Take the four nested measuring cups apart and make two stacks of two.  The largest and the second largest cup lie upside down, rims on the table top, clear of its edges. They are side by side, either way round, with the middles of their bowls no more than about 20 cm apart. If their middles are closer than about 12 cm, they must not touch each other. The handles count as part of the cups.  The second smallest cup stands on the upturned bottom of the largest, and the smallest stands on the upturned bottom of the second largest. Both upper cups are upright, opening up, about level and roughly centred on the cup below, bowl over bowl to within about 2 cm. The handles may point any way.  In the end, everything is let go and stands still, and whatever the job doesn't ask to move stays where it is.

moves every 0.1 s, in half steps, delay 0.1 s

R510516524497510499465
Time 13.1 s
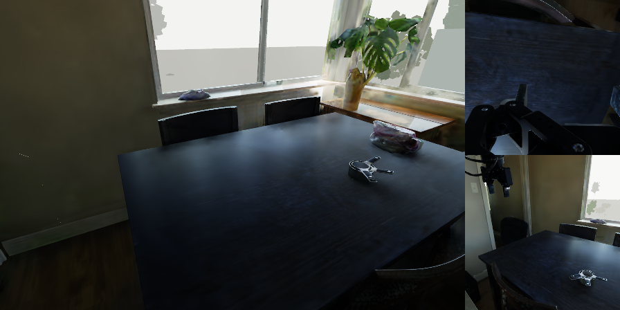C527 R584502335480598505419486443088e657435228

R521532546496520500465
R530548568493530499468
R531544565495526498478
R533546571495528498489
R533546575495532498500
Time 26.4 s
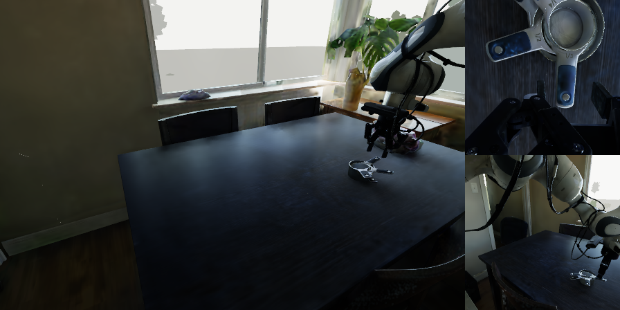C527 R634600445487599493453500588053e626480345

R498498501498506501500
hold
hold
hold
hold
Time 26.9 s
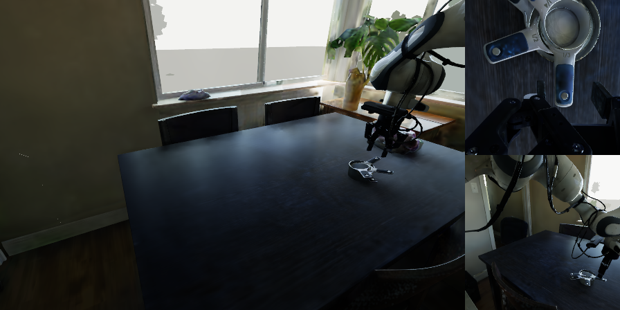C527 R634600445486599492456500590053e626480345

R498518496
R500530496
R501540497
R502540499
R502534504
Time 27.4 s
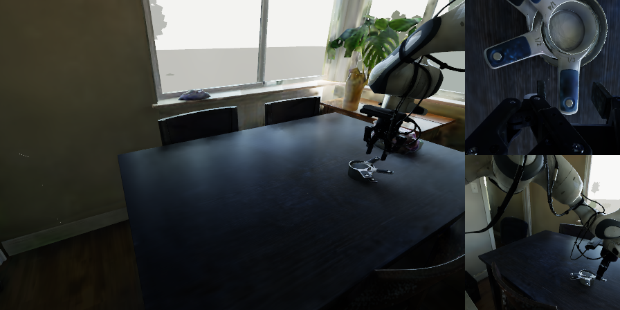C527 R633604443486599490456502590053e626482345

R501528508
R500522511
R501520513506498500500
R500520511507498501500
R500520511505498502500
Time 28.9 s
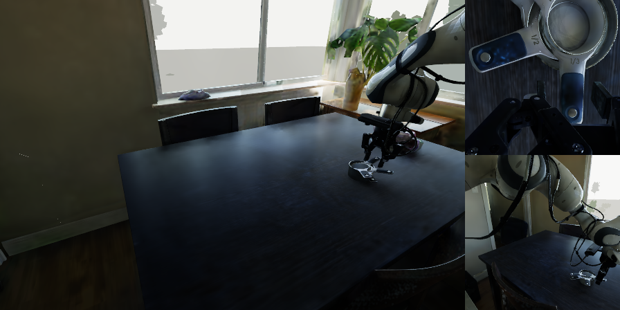C527 R633610445485599492455500590053e627487346

hold
hold
hold
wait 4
R500500496499500498460
R500500496499500498460
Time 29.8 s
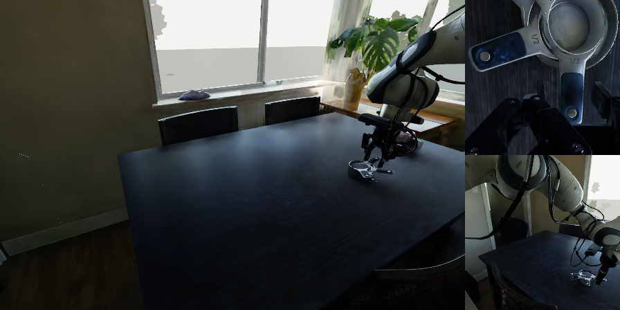C527 R633610445485599492455500589050e627487346

R500500496499500498460
R501500497499500498461
R499498498499500498471
R499498498499500498476
R499498498499500498476
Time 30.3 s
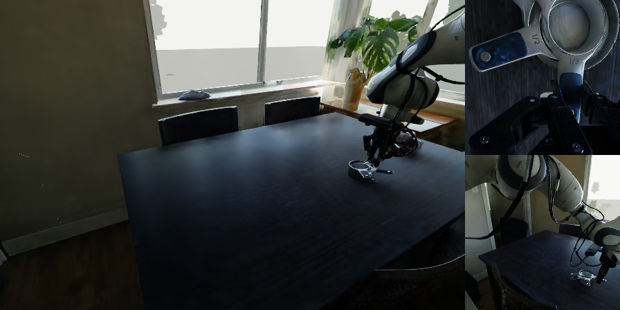C527 R633610445485599492455500589025e627487346

R501498497499500498476
hold
R504498498
R504498498
R504498498
R504498498
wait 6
R499468492
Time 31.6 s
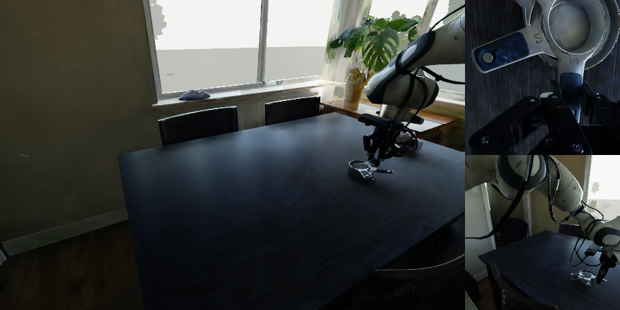C527 R633610444486599492455501589025e626485346

R498438486
R498410479
R496392474
R484388461499492503490
R474390446496482506490
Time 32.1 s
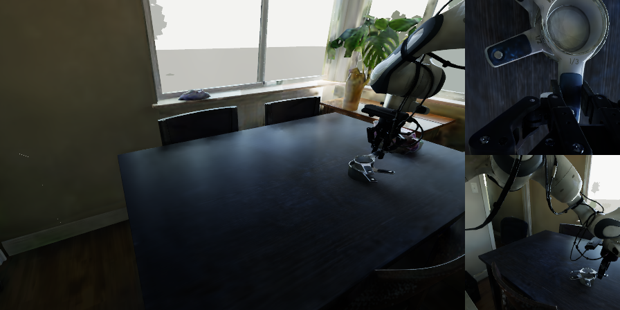C527 R634598443487599493455500589025e625477343

R457426438494466507490
R447460433492454507490
R440490434491446510490
R436508438491442510490
R436514444492440512490
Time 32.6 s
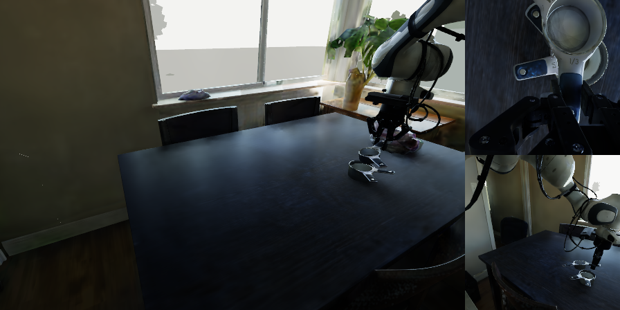C527 R626590433488598486435503576025e622465338

R438512448494440511490
R438508450494440511490
R441504451494440511490
R441502451492440512490
R442502453492440512490
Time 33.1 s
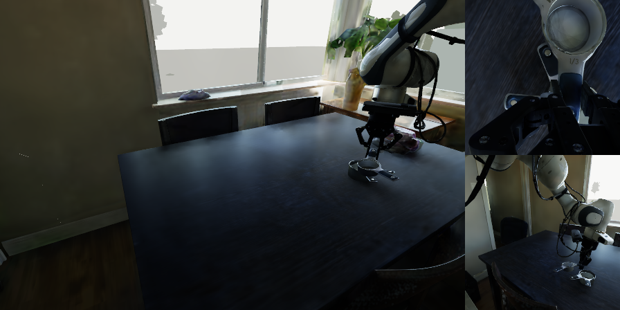C527 R615594423491597478412503548025e619464337

R442502453492440512490
R442504453494440511490
R442504453494440511490
R442504453492440512490
R442504454492440512490
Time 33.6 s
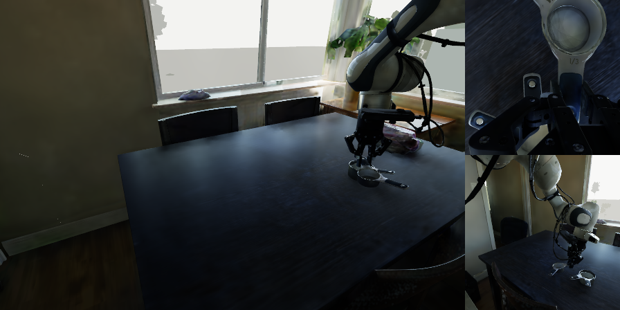C527 R604597414496596471401500514025e616463336

R443504456492440512490
R445504455492440512490
R445504455492440512490
R445504455492440512490
R445504455492442512490
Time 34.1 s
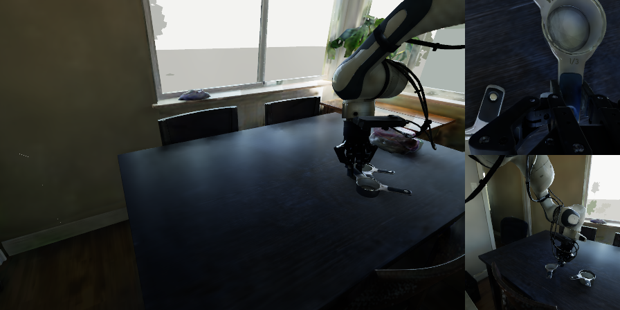C527 R593600405504594467403496477025e611463335

R445514455493442509490
R447522459493442509490
R461518473495458509490
R477532490497472508490
R489542505499484509490
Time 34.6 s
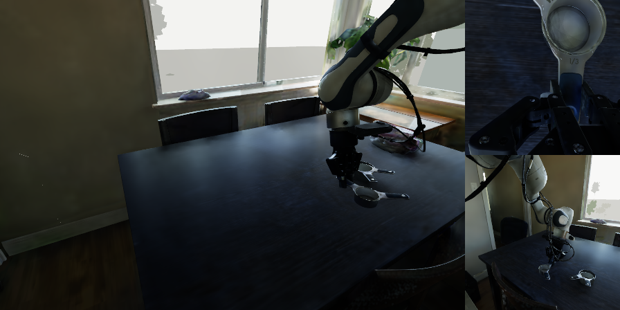C527 R584603396512593465414492450025e607463334

R495550513501490508490
R495552515500492506490
R493546516500492506490
R490538519500494506490
R488532522500494506490
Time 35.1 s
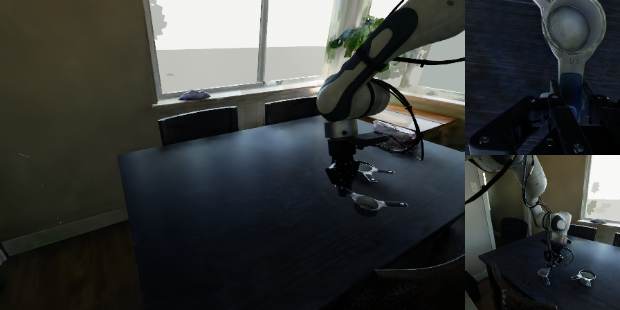C527 R585610394512593464415491447025e606466335

R486530523501494508490
R485530526501494508490
R485530526500494506490
R486526525500494506490
R487520527502496506490
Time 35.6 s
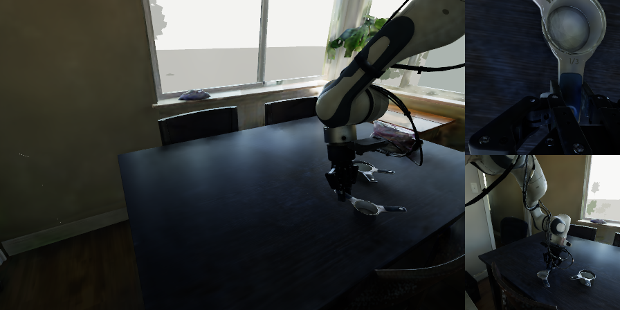C527 R585613393513593464416491446025e606468336

R487516527502496506490
R487512527502496506490
R486512525502496506490
R486512525500496506490
R488512522500498506490
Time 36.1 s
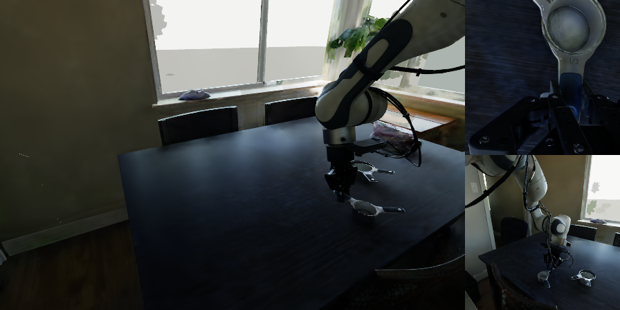C527 R584614395512593465417491445025e606469336

R492510516
R495506509
hold
hold
R498494496
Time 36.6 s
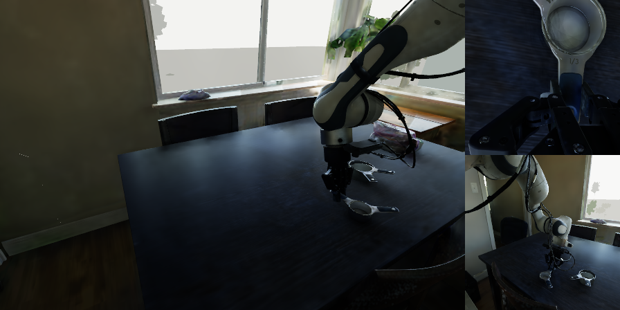C527 R583616397511593466418489444025e606472338

R500496494
R499496492
R499496492
R500496494
R500496494
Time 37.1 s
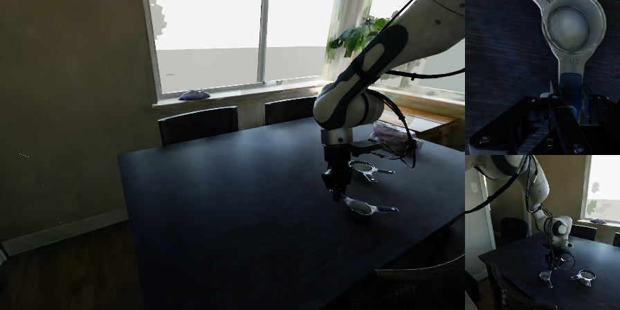C527 R583616397510593466417489445025e606472338

R500496496
R500496496
R501496497
R501496497
R501496497500498500529
R501496497502498499529
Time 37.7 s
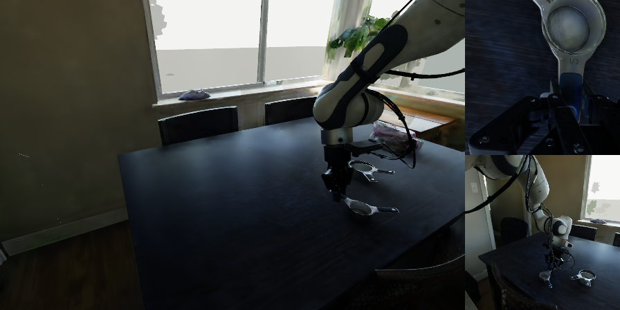C527 R583616397510593465417488445025e606472338

R501496497502500499529
R501496497502500499519
R507450486502500499510
R514404477
R545380494510496504500
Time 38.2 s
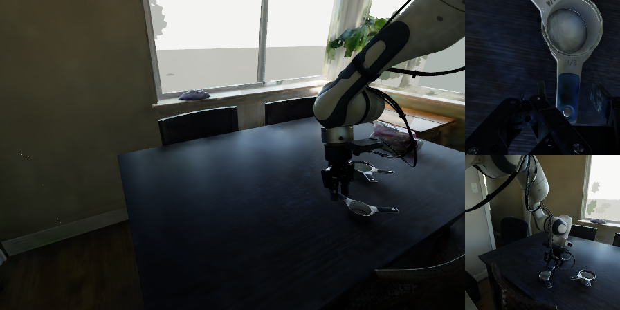C527 R583612396510593465418488445053e608467336

R577370514520492511500
R596400530526490515500
R602434538528490517500
R596464541528490517500
R569486530522492512500
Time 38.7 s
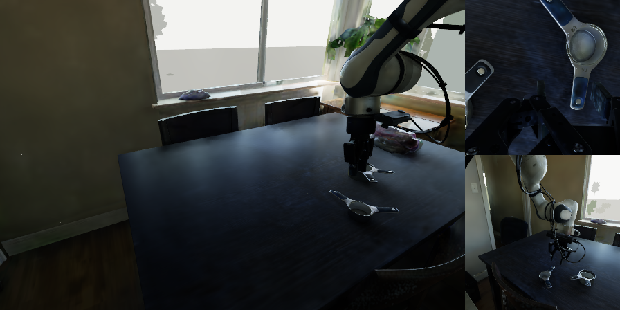C527 R598592403504598478422490439053e616452329

R560494536523492514500
R557496544526492515500
R565494553528490517500
R556494546525492514500
R560502547525492514500
